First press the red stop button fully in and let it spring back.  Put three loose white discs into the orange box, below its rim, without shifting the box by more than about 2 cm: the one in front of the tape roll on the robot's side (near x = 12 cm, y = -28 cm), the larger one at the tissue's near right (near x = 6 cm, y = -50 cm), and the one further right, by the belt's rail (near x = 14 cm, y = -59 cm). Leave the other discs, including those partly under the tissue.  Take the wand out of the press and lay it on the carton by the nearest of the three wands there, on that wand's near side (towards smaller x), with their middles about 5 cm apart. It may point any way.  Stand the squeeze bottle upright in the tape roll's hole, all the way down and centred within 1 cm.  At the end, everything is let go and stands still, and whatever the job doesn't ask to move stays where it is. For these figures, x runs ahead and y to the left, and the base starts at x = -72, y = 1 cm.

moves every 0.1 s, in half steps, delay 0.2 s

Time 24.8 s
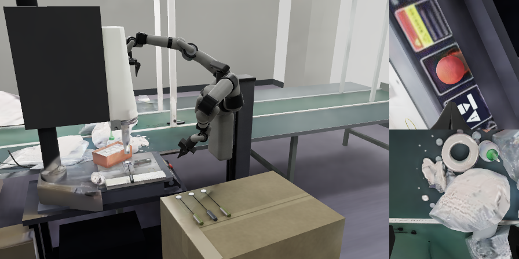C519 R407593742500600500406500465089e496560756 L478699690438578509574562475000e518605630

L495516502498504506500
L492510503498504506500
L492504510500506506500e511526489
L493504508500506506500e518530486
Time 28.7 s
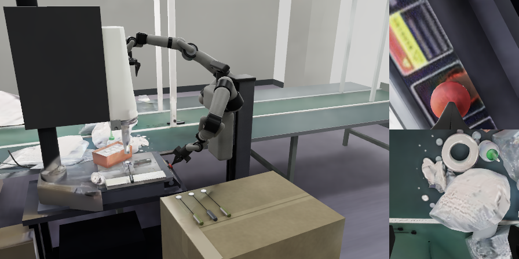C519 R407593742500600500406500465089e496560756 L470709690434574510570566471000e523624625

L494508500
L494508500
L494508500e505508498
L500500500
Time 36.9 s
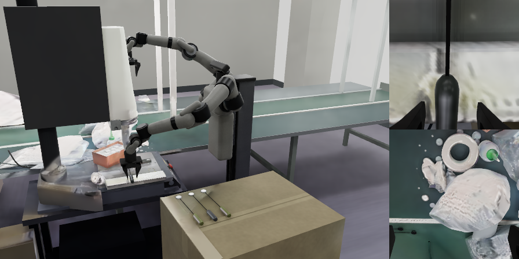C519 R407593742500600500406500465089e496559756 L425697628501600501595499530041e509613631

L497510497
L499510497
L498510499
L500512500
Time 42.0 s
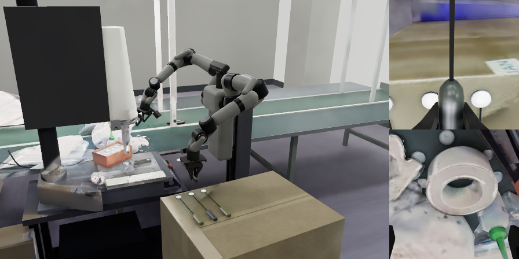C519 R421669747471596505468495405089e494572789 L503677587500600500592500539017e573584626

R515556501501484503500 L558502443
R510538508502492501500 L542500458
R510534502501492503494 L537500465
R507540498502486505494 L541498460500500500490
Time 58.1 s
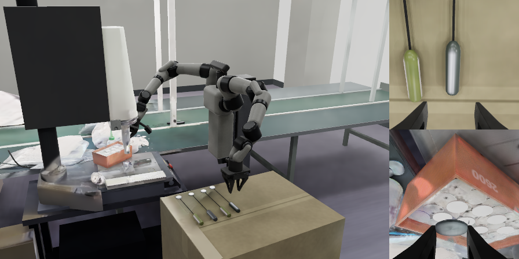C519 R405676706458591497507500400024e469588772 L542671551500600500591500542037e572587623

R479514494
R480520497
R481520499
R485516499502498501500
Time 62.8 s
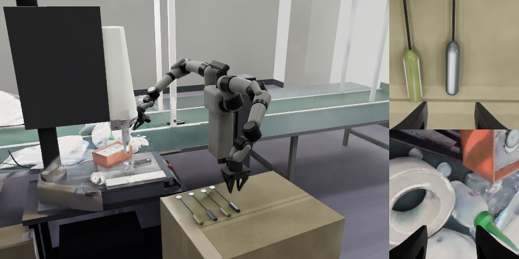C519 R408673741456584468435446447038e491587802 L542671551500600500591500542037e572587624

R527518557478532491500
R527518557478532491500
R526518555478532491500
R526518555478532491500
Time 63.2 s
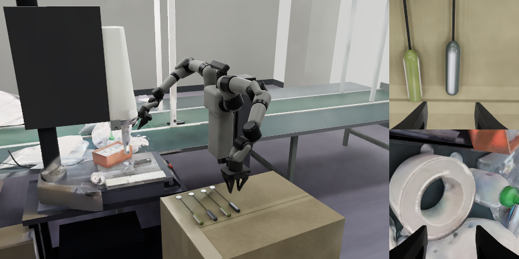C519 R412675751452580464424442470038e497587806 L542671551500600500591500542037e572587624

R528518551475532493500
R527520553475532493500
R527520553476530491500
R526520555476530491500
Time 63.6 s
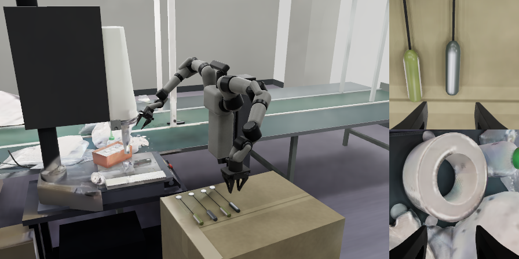C519 R416678760447575461419442497038e502587809 L542671551500600500591500542037e572587624

R524520556478532491500
R521524562478532491500
R522522560478532491500
R521524562478532491500
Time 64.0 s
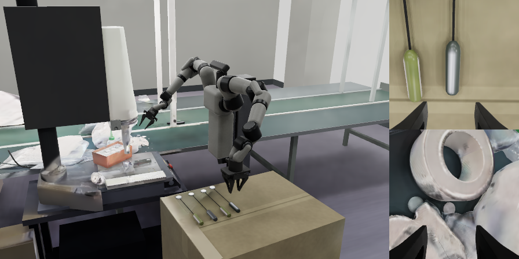C519 R420681768443571458418447523038e506587810 L542671551500600500591500542037e572587624

R520526561478532491500
R516528564478532491505
R517528562478532491505
R516530566478532491505
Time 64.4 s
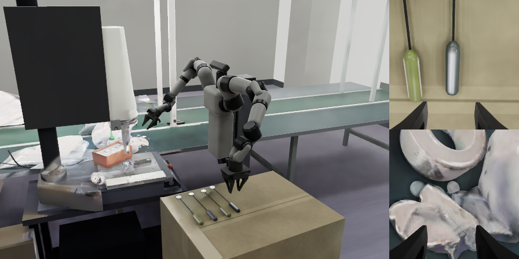C519 R422684778437566459423457547039e507588811 L542671551500600500591500542037e572587624

R514532565478532491500
R509536567478532491505
R507540567478530491500
R505544566478528491506
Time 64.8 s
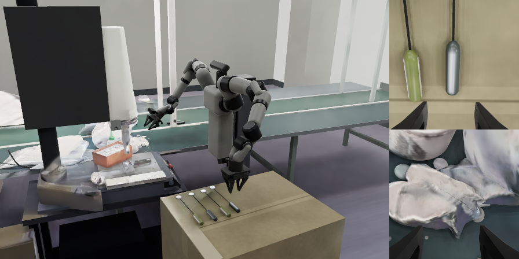C519 R423689790431561462435469570045e505590811 L542671551500600500591500542037e572587624

R502546556476526491500
R499548549476526491506
R493540540479522492500
R496534526485516494500
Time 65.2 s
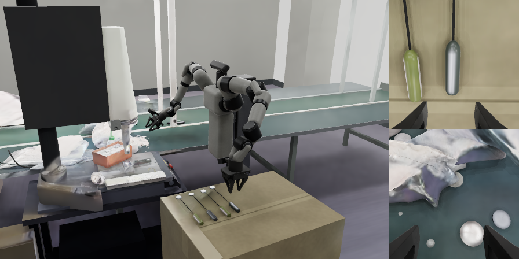C519 R423696802426559467449482584051e500595811 L542671551500600500591500542037e572587624

R494530515487512495500
R493528508489510496500
R492522503491508496500
R495520502493506497500
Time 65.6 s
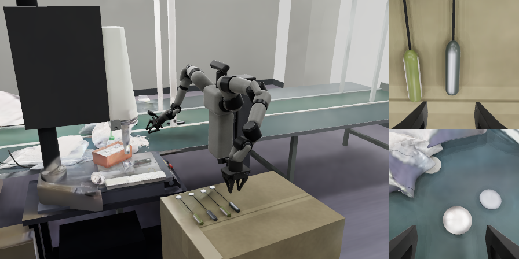C519 R420702807424558471460493591053e496600811 L542671551500600500591500542037e572587624

R497516503494504498500
R497514503494504498500
R497512503494504498500
R497512503494504498500
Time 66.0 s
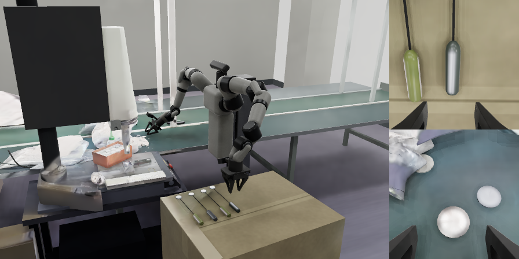C519 R419705808423557472463497593053e494603811 L542671551500600500591500542037e572587624

R497512503494504498500
R499508502
R502504501
hold
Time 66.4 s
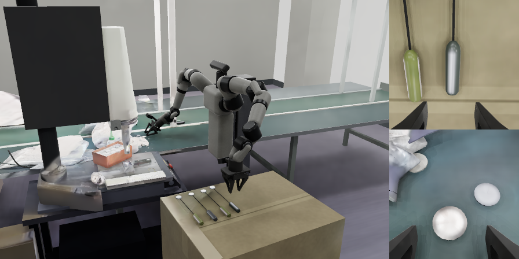C519 R418707808423557473466499594053e493604810 L542671551500600500591500542037e572587624

hold
hold
hold
hold
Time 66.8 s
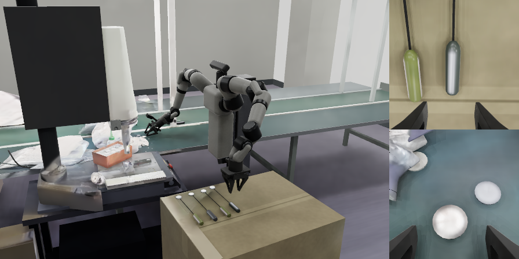C519 R418708808423557472466500594053e492605810 L542671551500600500591500542037e572587624

R496502499
R491502496
R489502494
R493502497
R494504498
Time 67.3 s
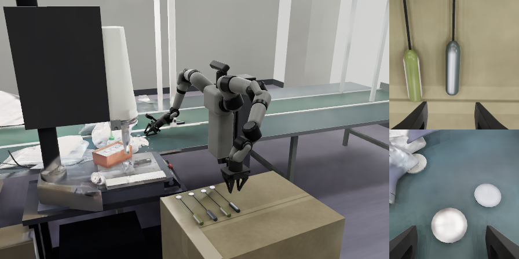C519 R416708808423557472465500594053e492606810 L542671551500600500591500542037e572587624

R493504497
R491506495
R493504497
R496506499
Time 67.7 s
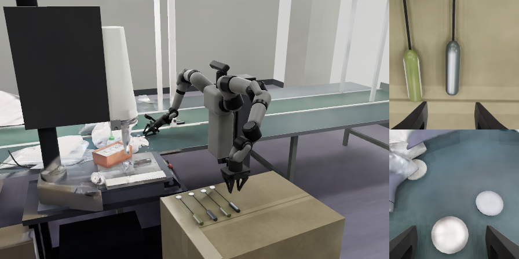C519 R415708807422556471465500594053e491606810 L542671551500600500591500542037e572587624

R497510501
R499510502
R502510501
R502510501
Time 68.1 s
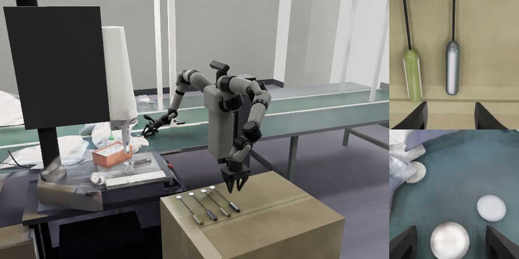C519 R414709807422556472465500594053e490608810 L542671551500600500591500542037e572587624

R500508500
R500508500
R500500500
hold
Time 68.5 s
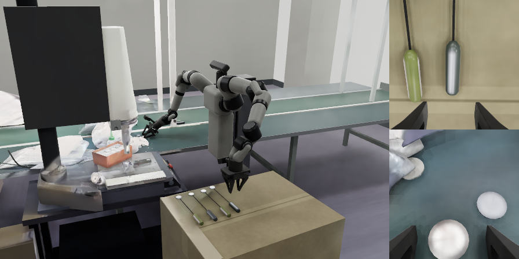C519 R414710807422556472465499594054e490608809 L542671551500600500591500542037e572587624

hold
hold
R500504500500500500472
R501506503500500500472
R502506501500500500484
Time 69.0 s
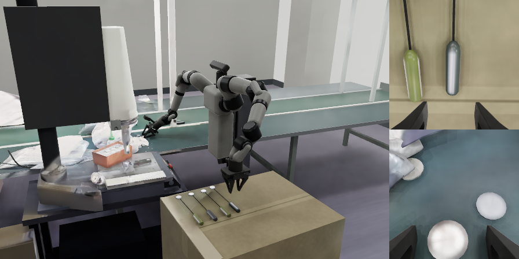C519 R413710807422556471465500594042e490609809 L542671551500600500591500542037e572587624

R503504503
R503504503
R503506503
R503506503501502498506
R503504503
R503504503
R504506501
R519488505501500498500
R536472507501498496500
R549460489503496497500
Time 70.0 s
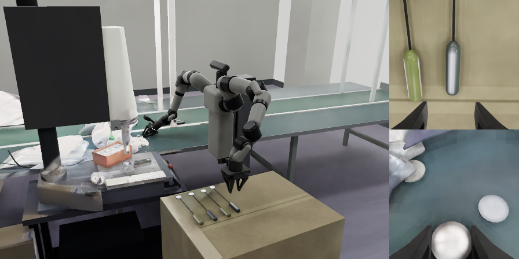C519 R413710806422556471465500594030e491607810 L542671551500600500591500542037e572587624

R543452476504496500500
R532456467502496501500
R531464458503496499500
R534468455504496500500
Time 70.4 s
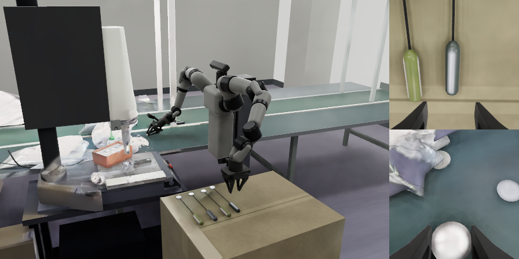C519 R423704801425558468461501592030e496601811 L542671551500600500591500542037e572587624

R537468443504494500500
R522474465
R517472466502498501500
R522470455504496500500
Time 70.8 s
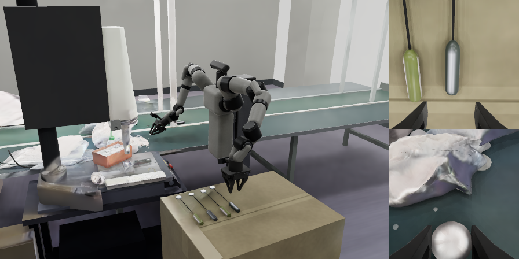C519 R430700791427560466458501591030e501595811 L542671551500600500591500542037e572587624

R531468437503494499500
R515474461
R503474465504498501500
R499472452505496498500
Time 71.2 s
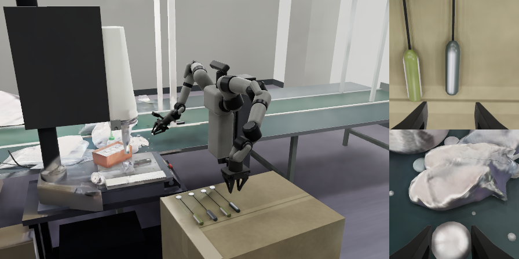C519 R434695780429561464455501589030e504592812 L542671551500600500591500542037e572587624

R497462428503492499500
R494470453502494501500
R483472461504494501500
R472470451504492500500
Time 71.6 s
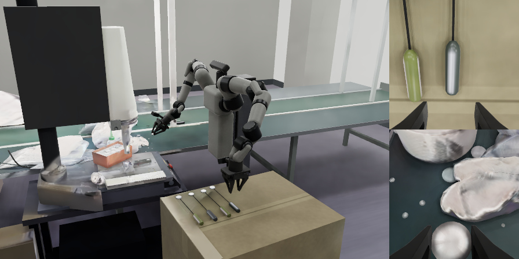C519 R435692771433564463452501588030e506590811 L542671551500600500591500542037e572587624

R463462434502492501500
R475472448499494502500
R473478458502494501500
R464476454503494497500
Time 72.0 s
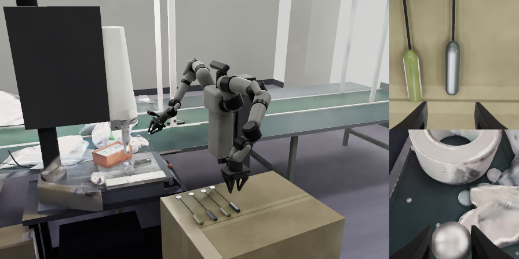C519 R429687761435565460448499585030e504590811 L542671551500600500591500542037e572587624

R451466438503492499500
R464472459501494503500
R469482465502494501500
R458482465505496498500
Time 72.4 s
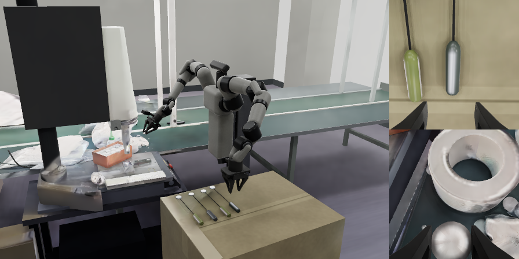C519 R422683751438566458443500582030e499591809 L542671551500600500591500542037e572587624

R443470448503492499500
R462472458501494503500
R469484465503494499500
R462486458504494495500
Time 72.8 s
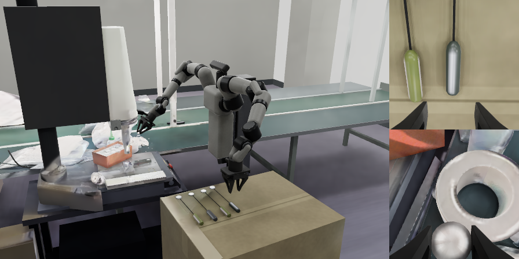C519 R414680744441568457440499580030e492593807 L541671551500600500591500542037e572587624

R444474445503492499500
R466476453499492502500
R473486458501492498500
R465488452502492494500
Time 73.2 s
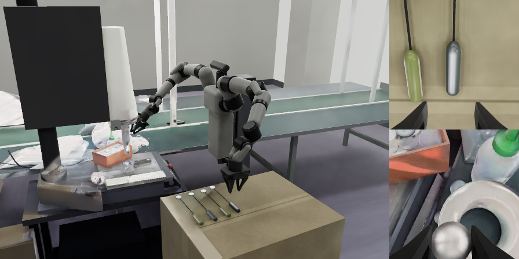C519 R406677736444570456437498578030e485595803 L541671551500600500591500542037e572587623

R448478440503490499500
R470480450500492500500
R477490453501492498500
R469492446501492496500
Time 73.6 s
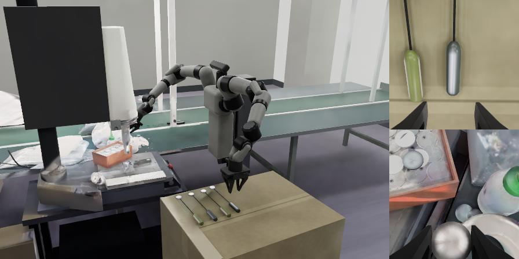C519 R399676728448572455434499575030e478597797 L541671551500600500591500542037e572587623

R458486435503492499500
R478490445501492498500
R486502448501492496500
R480506441503490497500
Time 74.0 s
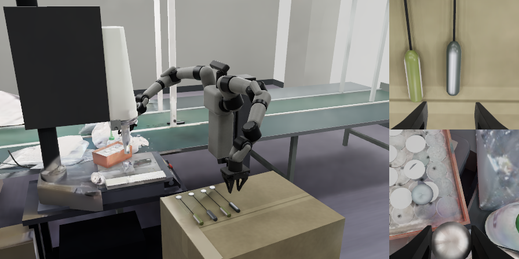C519 R393675718452574454431500572030e472600790 L541671551500600500591500542037e572587623

R474502434503490499500
R490502443501490498500
R495516464501494498500
R494524476503494499500
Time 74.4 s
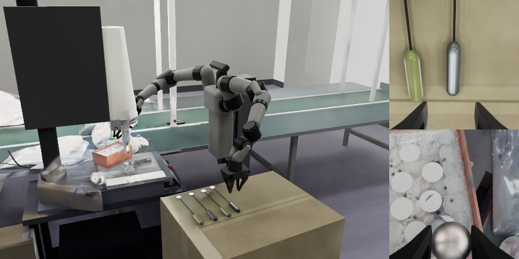C519 R389676707456576452427501568030e466603783 L541671551500600500591500542037e572587623

R491526484
R495518479503496499500
R497512480e491500477
R496508488502496501500
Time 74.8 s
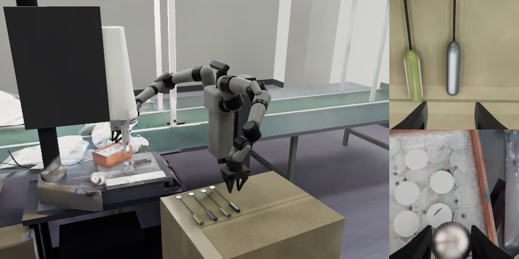C519 R387681704457577452426501567030e464606778 L541671551500600500591500542037e572587623

R499508491
R494498487
R493502489501496503500
R493502489
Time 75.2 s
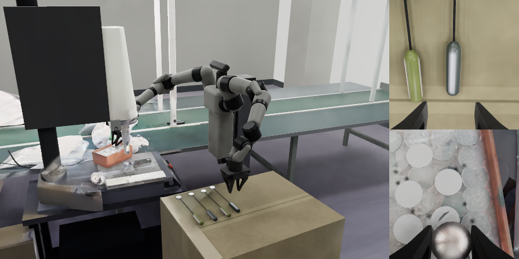C519 R388684702459578453425502566030e463608775 L541671551500600500591500542037e572587623

R495500492
R496496494
R496496499
R496496500
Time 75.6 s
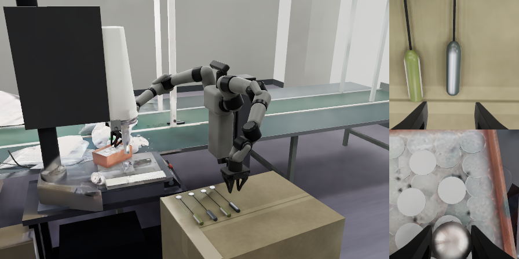C519 R387684700460578452424501565030e462608774 L541671551500600500591500542037e572587623

R496494500
R496494500
R498496499
R498496499
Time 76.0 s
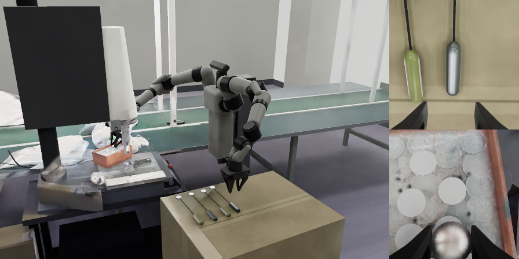C519 R387684700459578452424500565030e462608774 L541671551500600500591500542037e572587623

hold
hold
R500498500500500500515
R500498500500500500515
R500498500500500500510
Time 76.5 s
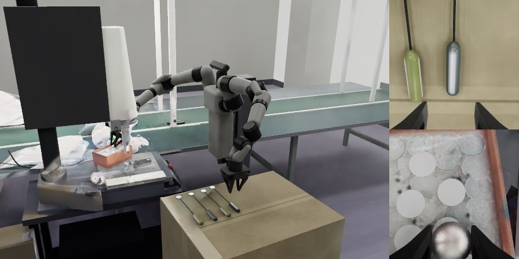C519 R386684700459578452424500565032e462608774 L541671551500600500591500542037e572587623

hold
hold
hold
hold
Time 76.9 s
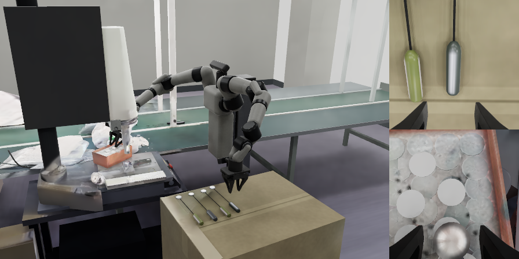C519 R386684700459578452424500565044e463607775 L541671551500600500591500542037e572587623

R505472510497502501500
R510444519497506503500
R520454544497508503500
R523474569500510506500
R532498580500512504500
R537508583501512503500
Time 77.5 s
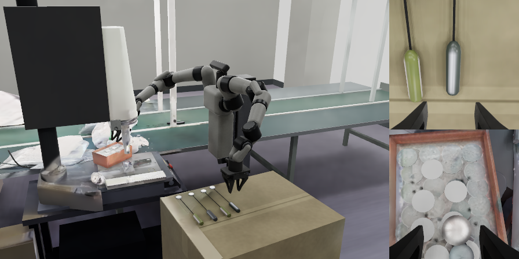C519 R390675704455574450425500567044e466603781 L541671551500600500591500542037e572587623

R534502575499512504500
R534502575497512503500
R533506577499512504500
R533510577499512504500
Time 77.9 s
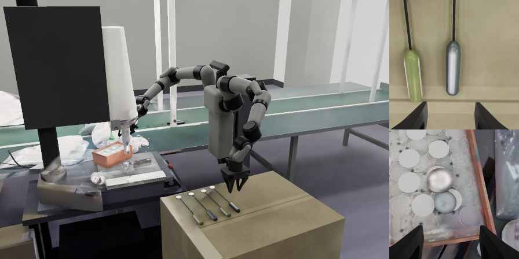C519 R398677718451572451429500571044e474599792 L541671551500600500591500542037e572587623

R534512575499512504500
R533512577498512506500
R533514577500512506500
R535520577500510504500
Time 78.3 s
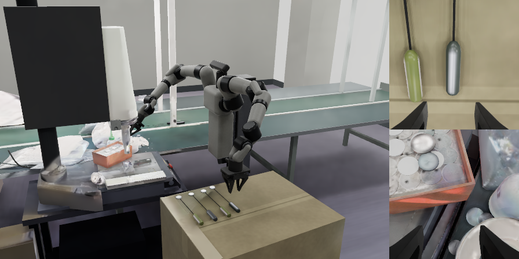C519 R404677731445569452434500575044e482596800 L541671551500600500591500542037e572587624

R536522574499510502500
R536522574497512503500
R538520570497510503500
R542524569497510501500
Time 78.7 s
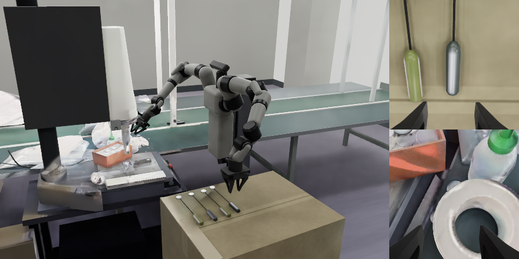C519 R410680745439565455440498580044e490594805 L541671551500600500591500542037e572587624

R538522568497510503500
R538524568497508503500
R538526570497508501500
R532526572497510501500
